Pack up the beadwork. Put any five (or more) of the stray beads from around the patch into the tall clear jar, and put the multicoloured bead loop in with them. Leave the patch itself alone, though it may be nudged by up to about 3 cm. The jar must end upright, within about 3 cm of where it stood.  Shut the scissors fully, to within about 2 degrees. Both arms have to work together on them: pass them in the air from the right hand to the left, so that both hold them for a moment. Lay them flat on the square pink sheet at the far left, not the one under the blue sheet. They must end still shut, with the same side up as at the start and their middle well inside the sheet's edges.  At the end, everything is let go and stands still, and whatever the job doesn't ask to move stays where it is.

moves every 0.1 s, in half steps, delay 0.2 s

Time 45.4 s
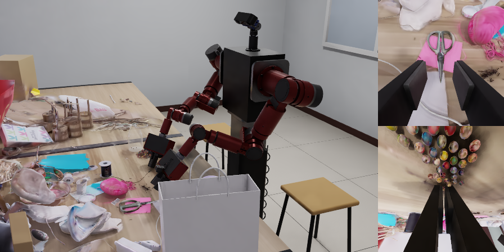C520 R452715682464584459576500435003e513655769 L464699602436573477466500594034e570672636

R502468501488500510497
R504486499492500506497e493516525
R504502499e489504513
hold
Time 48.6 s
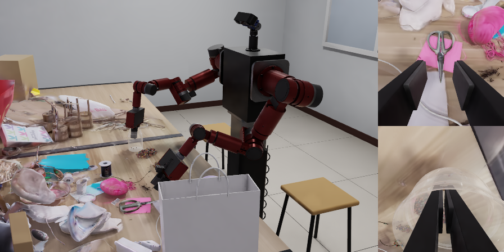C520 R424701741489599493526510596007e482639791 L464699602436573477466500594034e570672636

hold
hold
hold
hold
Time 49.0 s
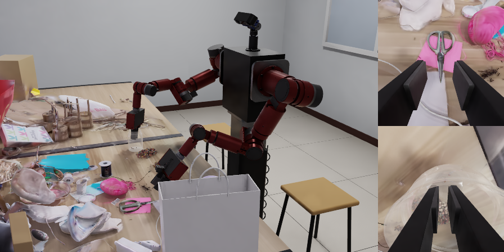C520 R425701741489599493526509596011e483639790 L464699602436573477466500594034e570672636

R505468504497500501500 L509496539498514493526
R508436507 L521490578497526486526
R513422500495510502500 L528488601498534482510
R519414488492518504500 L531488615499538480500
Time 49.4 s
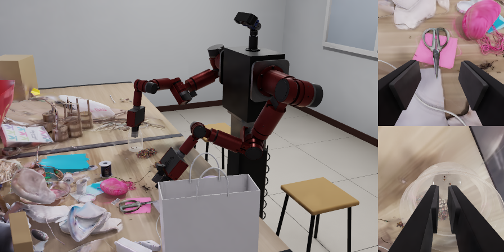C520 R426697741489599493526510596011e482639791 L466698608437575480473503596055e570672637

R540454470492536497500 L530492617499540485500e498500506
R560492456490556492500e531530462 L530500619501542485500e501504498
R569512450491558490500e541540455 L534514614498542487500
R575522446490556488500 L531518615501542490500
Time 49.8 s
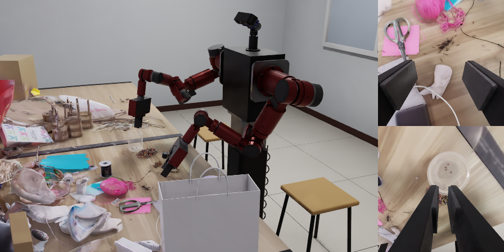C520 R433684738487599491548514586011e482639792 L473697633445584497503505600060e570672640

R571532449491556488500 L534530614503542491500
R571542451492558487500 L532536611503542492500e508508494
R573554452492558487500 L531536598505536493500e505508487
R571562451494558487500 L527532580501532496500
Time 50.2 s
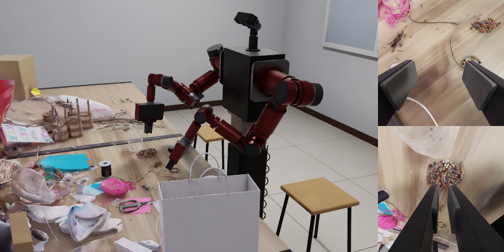C520 R447689727491599489583514553011e491647784 L480702659454587515536503593060e571673643

R573564452495558485500e566536464 L514518543501518498500
R574564452494558487500e567532467 L503504510
R572560453496552488500
R560554462498546489500 Le495500483
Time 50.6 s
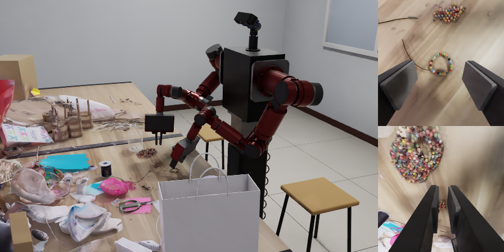C520 R462702717494599487599507508011e503655777 L484707672460588524552500585060e572674642

R535530479498524493500 Le497502484
R512508496 L499500496
hold
hold
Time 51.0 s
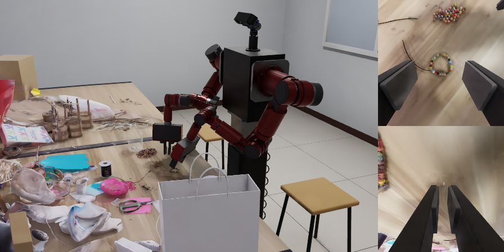C520 R472711711497599486598500482011e511658774 L484707672460588524552500585060e572674640

hold
hold
R499516497
R499532496
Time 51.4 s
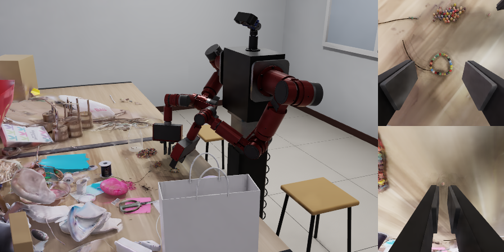C520 R472711711497599486598500482011e511658774 L484707672460588525552500585060e572674640

R501528498
R501518498
R501510498
R502506501e488498509
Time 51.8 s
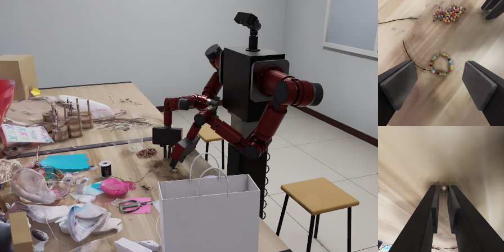C520 R471716710497599486598500482011e511658774 L484707672460588525552500585060e572674640

R502504501500500500489e488498510
R497502503502500501489
R498500499
hold
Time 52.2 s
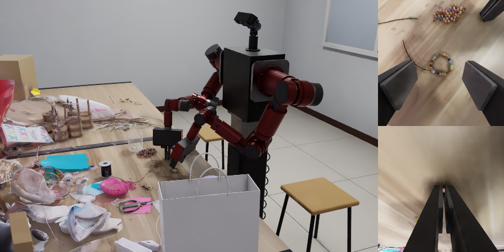C520 R472717710497599486598500482003e510659775 L484707672460588525552500585060e572674640

R500484500496500501500
R500468500491500501497
R498464499490500503497
R498464499490500503497e487506519
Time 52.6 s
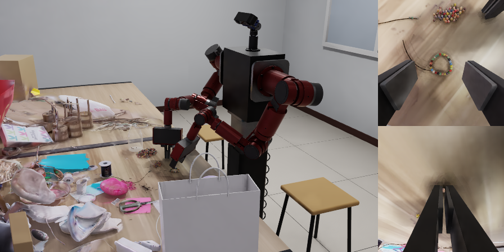C520 R472715710497599484598500482003e510659776 L484707672460588525552500585060e572674640

R500480500e486502514
R497498503
hold
hold
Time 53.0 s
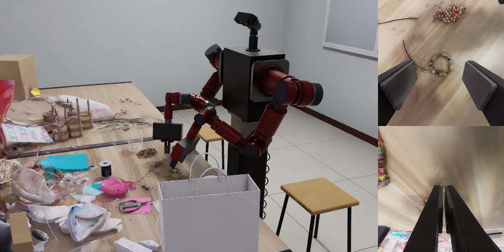C520 R471709710496598479598500482003e508660779 L484707672460588525552500585060e571673640

R475478517503508499497 L497518503488500481500
R452456534504516499497 L495534507477500462500
R427436548504524501497 L488524509478500467500
R413422558504528501497 L489522507480500472500
R403420563503530503497 L494522504488500481500e446444496
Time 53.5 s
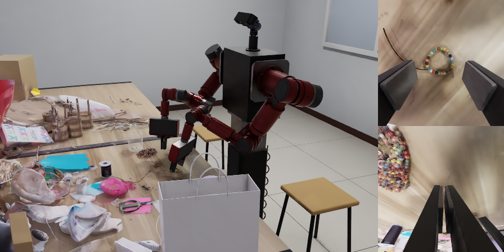C520 R463701717495598483596500471003e502656780 L484713673480597512552500585060e561664643

R398422566503532503497 L497520503492500487500e462460487
R397442567503534503497 L498514493494500494474
R500500500500500500497 L500500500500500500474
R500500500500500500497 L500500500500500500489
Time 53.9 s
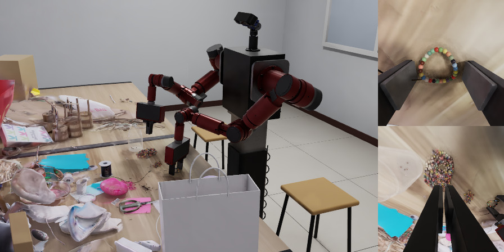C520 R441686731489599487586503449003e492649782 L483717673490599506552500586045e552656643

R475490517500510500497 L497500501500500500490
R485492507 L500500500500500500490
hold
hold
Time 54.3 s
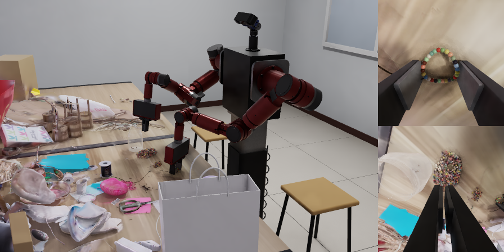C520 R441686731489599487586503449003e490647783 L483717673490599506552500586045e552656643

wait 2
R471494522502510501497 L498486499509500516490
R442488543502520501497 L497470501517500529490
R431500550504522501497 L504474499519502530490
R429514551504522501497 L503472499520502533490
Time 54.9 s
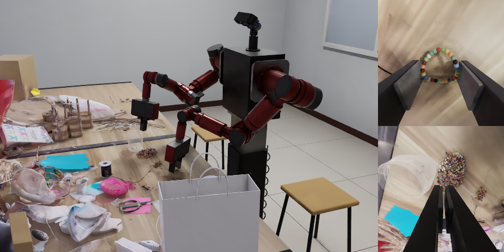C520 R437686734489599488583503445003e489645784 L482714674481598511552500586045e556661642

R458538529503514499497 L503488497511500517490e534532472
R487562506 L505504498e504506482
R496566499503500497497
R494562498
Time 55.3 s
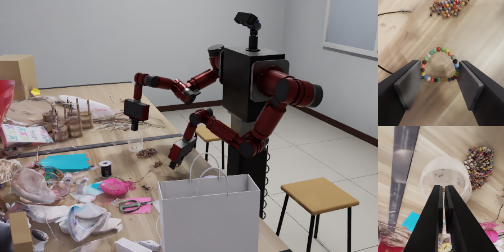C520 R426692741487599491576504435003e485642787 L483710674466592521552500585045e566670636

R496534499501500498514
R502510501501500498508
hold
hold
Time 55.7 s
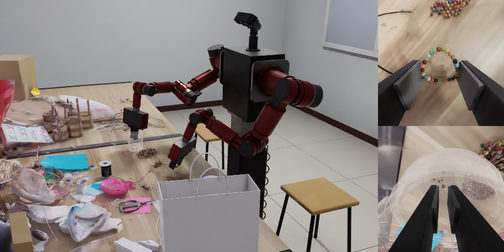C520 R425701741489599493576504435012e486643785 L483710674466592521552500585045e565670636

hold
hold
R506470502 L491488518507508505490
R509440503499500502500 L483478534512514508490
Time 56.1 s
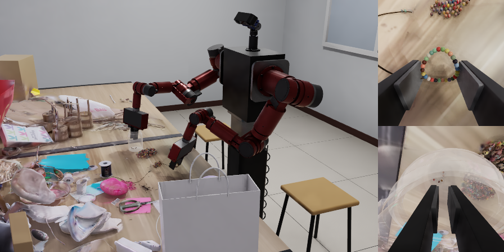C520 R425702741489599493576504435011e486642785 L483710674466592521552500585045e565670636

R506422500496500505500 L475468546515520512490
R507412498495502502500 L471460558519526513490
R535428474485510488508 L468458559520524516490
R562446450474516478508 L468458561519524517490
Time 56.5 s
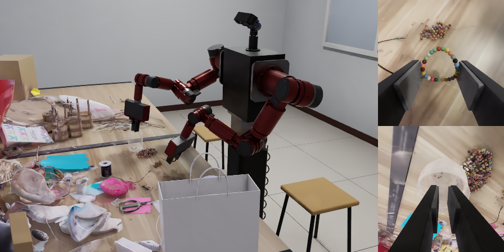C520 R427688741488599492576504435011e485642786 L479705682463586535563496577045e563669636

R577468438468518470500 L470458559519524517490
R583486434469520463500 L468458559520522520490
R587492434471518462500 L468460559518522521490
R587492434471518462500 L471460558518520521490
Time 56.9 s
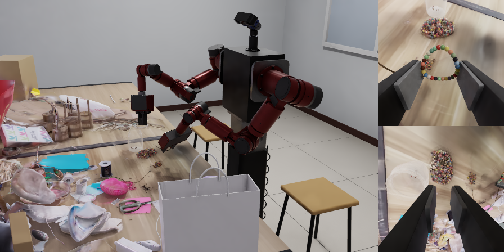C520 R441678731505596473565477427019e486642785 L472695696460574555577494563045e560665636

R575494444477516464500 L474464548517516519490
R566496453482512468500 L480472539512514515490e480480491
R537498475489506483500 L488484521506508508490e486488491
R508502494
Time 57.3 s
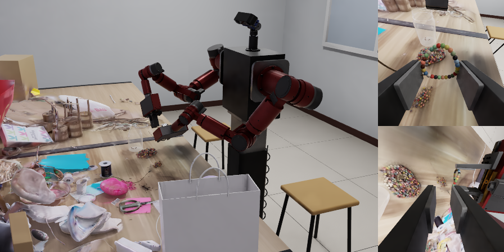C520 R460676716527583451542444428019e491648782 L465686709459557571587500550045e557662637

hold
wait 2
R505512491
R510526483
R512530483
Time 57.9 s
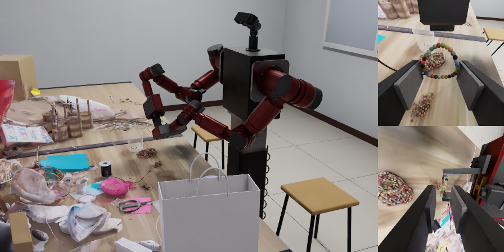C520 R461677715528582450541443429019e493650781 L465686709459557571587501549045e555661636

R512526485
R507514492502500501481
R503504499502500501481
R502502501500500500488
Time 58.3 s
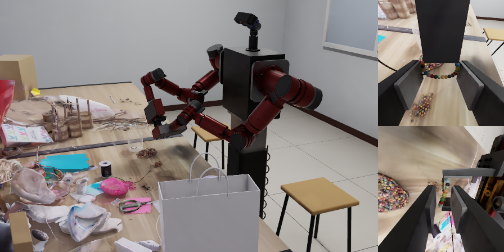C520 R463682712528582450540443429015e495651780 L465686709459557571587501549045e555661636

R502502501500500500489
R500500500500498500489
hold
hold
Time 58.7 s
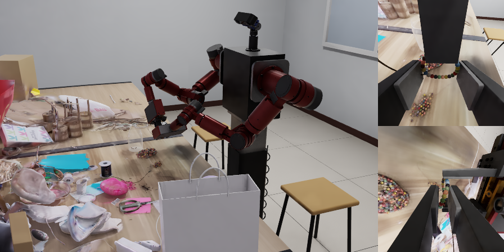C520 R463682712528582450540443428012e495651780 L465686709459557571587501549045e555661636

hold
hold
L500500500500500500514
L500500500500500500514
R500500500500502500495
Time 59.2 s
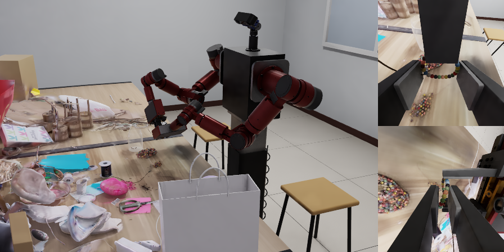C520 R463682712528582451541443429008e495651780 L465686709459557571587500549049e555661636

R500500500500502500495
R500502500500502500495
hold
R485482518503500503495
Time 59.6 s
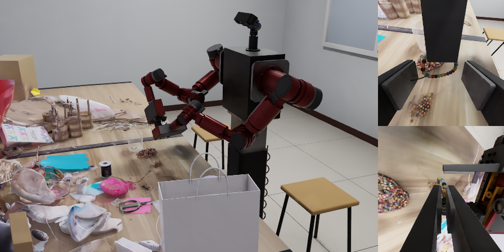C520 R463682712528582450541443429005e495651780 L465686709459557571587500549058e555661636

R468462537507498509495
R436472554517496525496
R413488565527494537496
R407492571531494539495 L515484476
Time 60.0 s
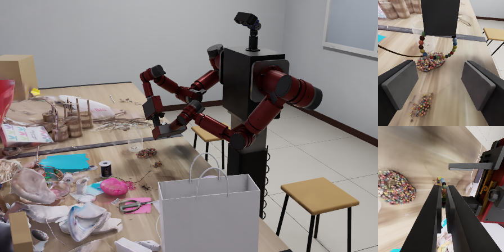C520 R458678718523586455545449426005e492648781 L465686709459557571587500549058e555661635

R406492573531492539495 L528468453e514518456
R408492573530492536496 L536470428e521524442
R412492575528494534496 L543474409
R439520552522496523496 L541480410
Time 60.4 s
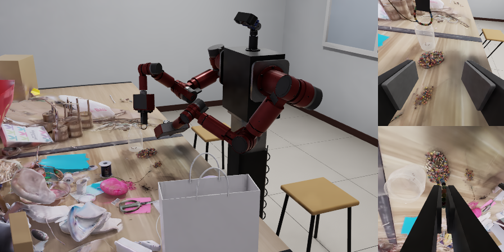C520 R438676733499597477560483422005e486642785 L469681702460557572587500549058e557663630

R466550528513498511496 L538484416
R487564512508498501496 L521494452
R499566504 L503502486
R499560496501500496496
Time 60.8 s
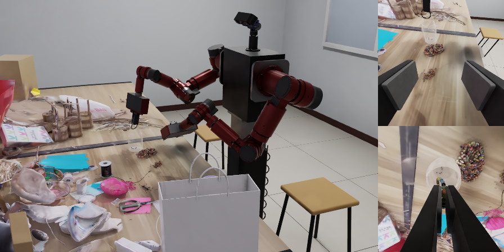C520 R426683742485598490563502423005e484641787 L477677685459557571587500549058e563668619

R496558492
R494554492503500497496
R496554492504500495496e508492477
R498530495501500498514
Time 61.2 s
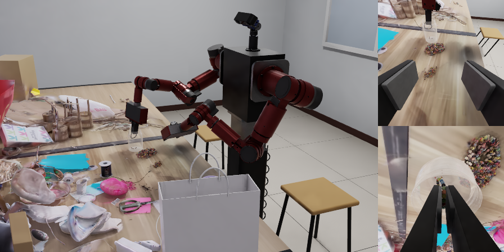C520 R425696742487599492563502423005e486644787 L477677685459557571587500549058e564668618

R501506496500500500510
R501502498
hold
hold
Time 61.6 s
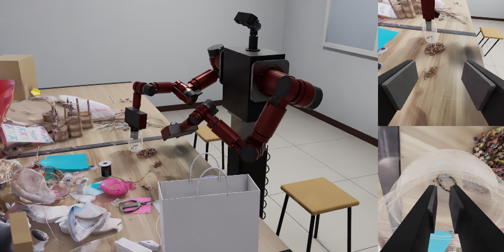C520 R425701741489599493563502423015e487643784 L477677684459557571587500549058e564668618

hold
R503466503
R507430509497498503500
R506420508496498505500
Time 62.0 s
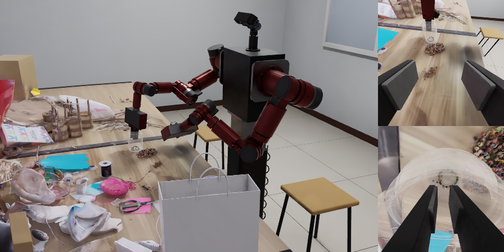C520 R425700741489599493563502423015e487643784 L477677684459557571587500549058e564668618

R506424508496500505500
R505432504495500507530
R506442502497500509530
R502470501498500506514
